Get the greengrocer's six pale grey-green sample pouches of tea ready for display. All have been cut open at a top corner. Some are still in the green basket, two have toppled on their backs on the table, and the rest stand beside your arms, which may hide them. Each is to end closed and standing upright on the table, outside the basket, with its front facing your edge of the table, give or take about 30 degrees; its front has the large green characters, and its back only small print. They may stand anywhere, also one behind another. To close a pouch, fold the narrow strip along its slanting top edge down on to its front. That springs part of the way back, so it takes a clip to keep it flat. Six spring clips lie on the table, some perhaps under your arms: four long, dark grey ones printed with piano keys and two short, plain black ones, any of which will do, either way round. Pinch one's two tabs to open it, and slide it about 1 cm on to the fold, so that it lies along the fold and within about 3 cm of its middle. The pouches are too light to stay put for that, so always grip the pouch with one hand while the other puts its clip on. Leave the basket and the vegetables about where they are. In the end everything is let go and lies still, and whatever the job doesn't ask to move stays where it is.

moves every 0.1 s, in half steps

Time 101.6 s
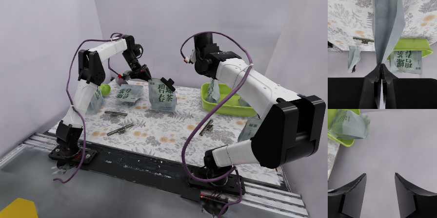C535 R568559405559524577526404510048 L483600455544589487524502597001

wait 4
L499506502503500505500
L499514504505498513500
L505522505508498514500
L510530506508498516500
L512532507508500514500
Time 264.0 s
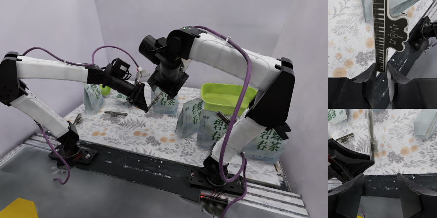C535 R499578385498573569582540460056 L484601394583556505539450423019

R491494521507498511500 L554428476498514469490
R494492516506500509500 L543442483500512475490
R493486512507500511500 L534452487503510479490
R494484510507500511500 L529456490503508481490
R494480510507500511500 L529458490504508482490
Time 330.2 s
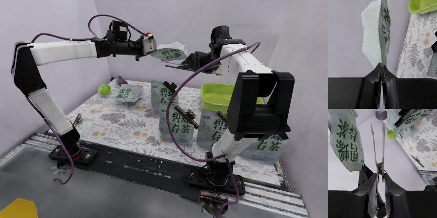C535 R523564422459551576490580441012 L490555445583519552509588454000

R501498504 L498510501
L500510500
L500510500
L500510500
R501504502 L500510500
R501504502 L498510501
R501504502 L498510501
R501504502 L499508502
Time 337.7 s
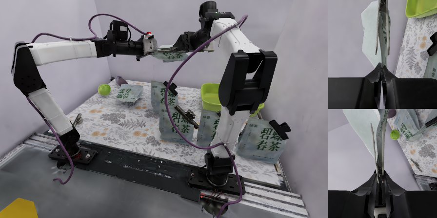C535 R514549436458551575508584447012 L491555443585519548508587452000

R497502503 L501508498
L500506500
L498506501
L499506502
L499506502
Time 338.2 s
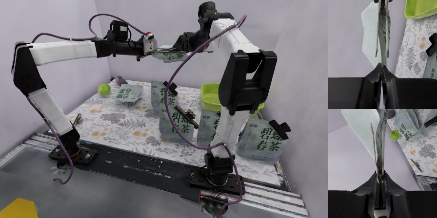C535 R514550436459552575507584446012 L492555443586519548507587452000

L499506502
L499504502
hold
hold
hold
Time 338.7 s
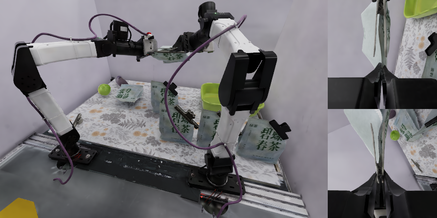C535 R514550436459551575507584446012 L492555443586520548507587451000

hold
hold
hold
hold
hold
R500502500500498500507
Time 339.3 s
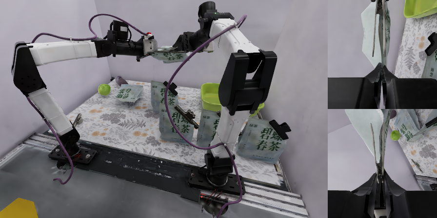C535 R514549436459551576507584447012 L492555443586520548507587451000

R502502499
R502500499500500500514
R502502499
hold
R502502499498500499491
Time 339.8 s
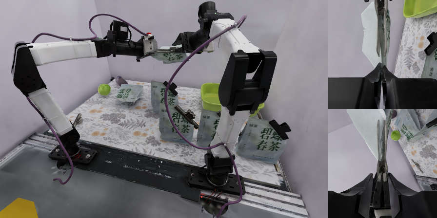C535 R514549436459551576507585447024 L492556442585521548507587451000

R501502498498500499492
R499500496498500499494
R501500498
hold
R501500498498500501507
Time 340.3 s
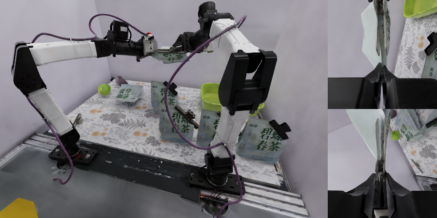C535 R514549436459551576507584447018 L492556443585521548507587451000

R499500496500498500506
R499500498500498500530
R499502498500498500526
R500500492498498501519
R502498485
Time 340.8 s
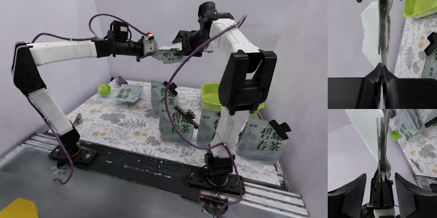C535 R514550436459552575507584446049 L492556443585521548507587451000

R506494474496498499500
R509488464
R520474449498496501500
R529460437502496499500
R538410418524498496500
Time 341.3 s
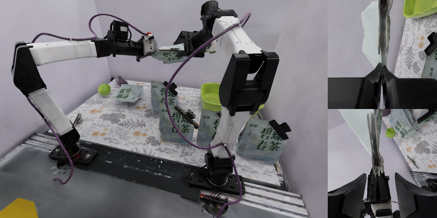C535 R516549431458555573509582443049 L492556443586520548507587451000

R541366403545498490500
R526322394575498487500 L493494489502508501500
R514296397595498483500 L484488477502518506500
R502304396599498484500 L459462461506526509500
R497314402598500487500 L431440448509532510500
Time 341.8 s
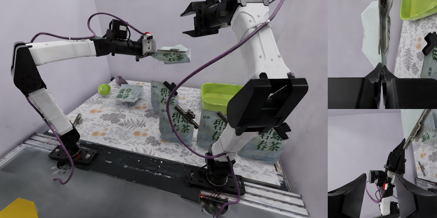C535 R520518411459521589515597484049 L490555441588522542502587450000

R498350412582502491500 L401428431511534512500
R500382421569502494500 L387428416511536512500
R504420443549504497500 L385468400501538518500
R504444462535504499500 L387514393488540526500
R504466482522504498500 L397568393467536531500
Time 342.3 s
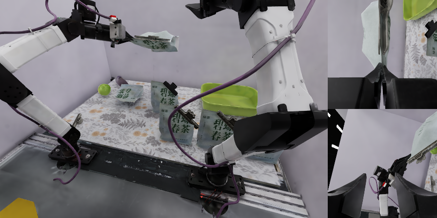C535 R519499396458490590518596519049 L468538431592522532493591458000

R503482495515504500500 L408604394453532533500
R503492503508504500500 L423628396438528531500
R503494505506504500500 L434636397429526527500
R505494503506504500500 L443638408419522521500
R505494505506504500500 L447642417411516517500
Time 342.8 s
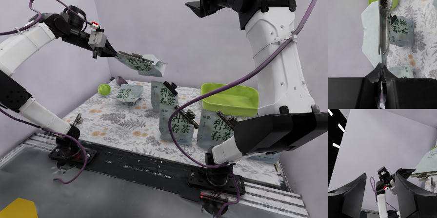C535 R519498395458489590519596521049 L453554420589542517477573436000

R505492503506504500500 L453648432405510515500
R505494503506504500500 L456656443398506514500
R504494501 L460658442390502514500
R502496501 L461654438385500512500
L471632435394496507500
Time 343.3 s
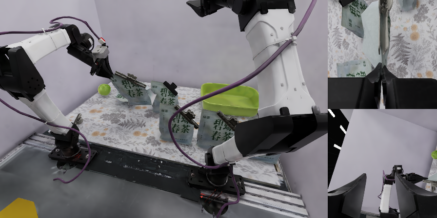C535 R520497395460486591519595523049 L444581421582558496473531409000

L479612435403494503500
L503580439431494495500
R498504501 L520560443450494492500
R498504501 L525538440463496491500
R498504501 L530524440468498490500
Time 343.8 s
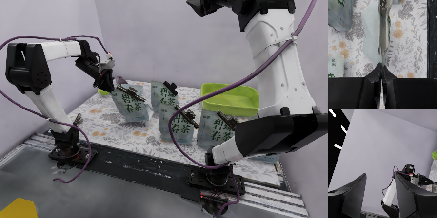C535 R519497395460485590519595524049 L442596419579559485476508403000

L523508438470502489500
L516506436468502490500
L510504437467502492500
L510504437467500492500
L508502438467500492500
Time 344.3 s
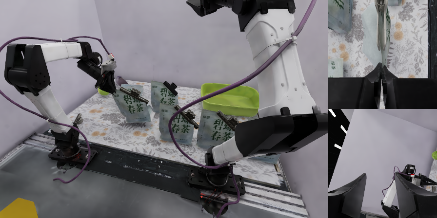C535 R519497395460485590519595524049 L445597419579559485475509404001

L508502438467500492500
L507500438467500492500
L507500438469500492500
L506498443471500491500
L506494453475500492500
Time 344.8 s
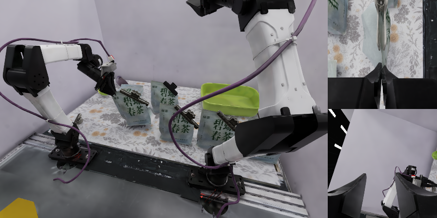C535 R519497395460485590519595524049 L445598415580557482476504403001

L505490464480500493500
L504492474484500496500
L500496484489500499500
L497500490494500500500
L497502497
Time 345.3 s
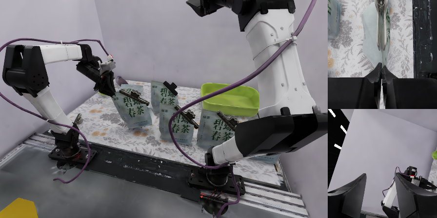C535 R519497395460486590519595524049 L446597411582553478476497403001

L498504501
L499504502
L499504504
L499502504
L499502504
L499502504
L499502504
L499502504
L499502504
L499502504
L499502504
hold
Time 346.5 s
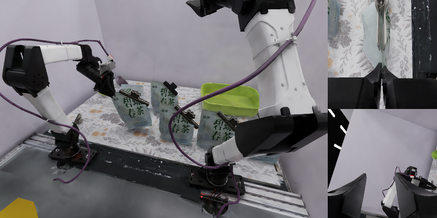C535 R519497395460486591519595523049 L446597411582553477476496403001

hold
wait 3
L504502507502498508500
L510504514504492514500
L520502511508490521500
L527500507511488528500
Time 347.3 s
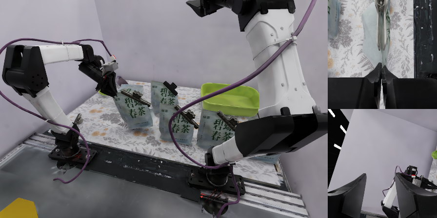C535 R519497395460486591519595523049 L448597411580556478476497403001

L532496498516486531500
L534496495517484533500
L532500498518484530500
L530508503518484530500
L527510507517486526500
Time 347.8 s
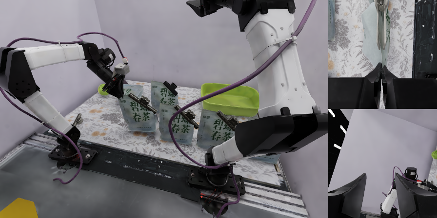C535 R519497395460486591519595523049 L456597405570569482474501403001

L525510508518486522500
L519508509517488518500
L517506510514490515500
L509504510511492510500
L503504510508492508500
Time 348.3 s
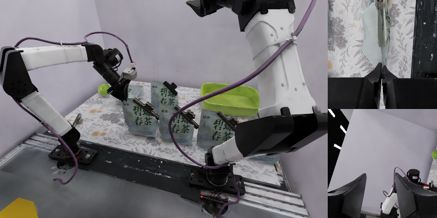C535 R519497395460486591519595523049 L460599402563576484473502404001

L502502514508492506500
L500500516507492504500
L502500516507494504500
L502500516507494502500
L500500516507494502500
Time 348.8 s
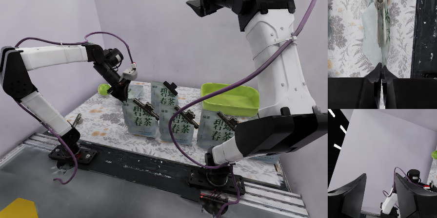C535 R519497395460486591519595523049 L460600402562577485474502403001

L502498516507494502500
L504498514506496500500
L504496509
L504496509
L504496507
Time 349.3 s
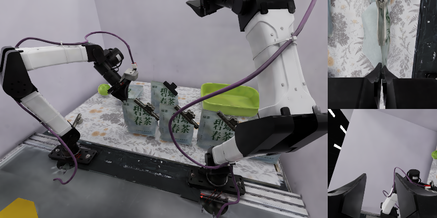C535 R519497395460486591519595523049 L460600404561578488476504403001

L503496503
L502496501
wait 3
L500500500498500501500
L502502499
L502506499
L504508499497500503500
L504512499495502503500
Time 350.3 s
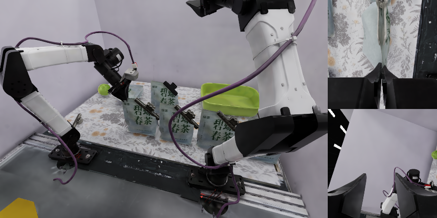C535 R519497395460486591519595523049 L460600404562578489476504403001

L504514499495502505500
L504512499495502505500
L503508497
L501504498
L501504498
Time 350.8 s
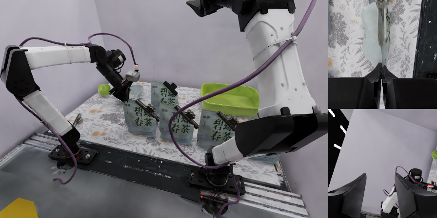C535 R519497395460486591519595523049 L461602404560579487476502403001

L501504498
L499504498
L499504498
L499504498
L499504496
L497504497
L497504497
L497504497
L497504497
L497504497
L497504497
L497504497
L497504497
L497504497
L497504497
L497504497
L497504497
L497504497
L496504499
L496504499
L496502499
L496502499
L496502499
L496502499
L498502499
L497502497498500501514
L495502497498500501508
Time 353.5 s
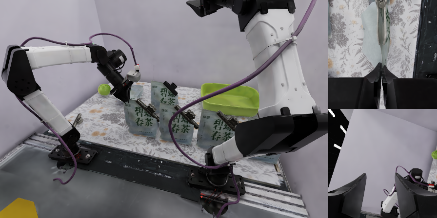C535 R519497395460486591519595523049 L461602404560579486475502403001

L498500499498500501519
L502496506500500500510
L504494507501500498532
L504492509503502497523
L498484509503502497516
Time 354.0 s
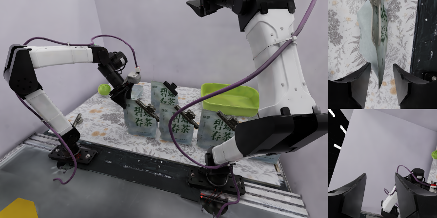C535 R519497395460486591519595523049 L460604403557580483475497403041

L492476510503504497500
L482464511503504495500
L477450514503504495500
L470440512503504495500
L465434509501504496500
